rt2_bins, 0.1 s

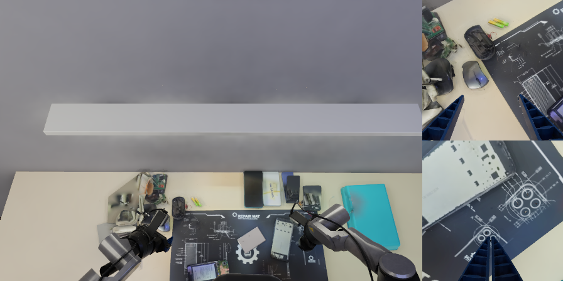R 357 -321 27, -1 1 -100, 72 -69 -1, 2. L 359 236 114, 47 -27 -84, -49 -87 0, 74. Camera 63 22 1362, 48 3 -87, 3 -100 -2

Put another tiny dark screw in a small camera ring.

0 128 127 126 128 128 128 255 128 128 128 128 128 128 64
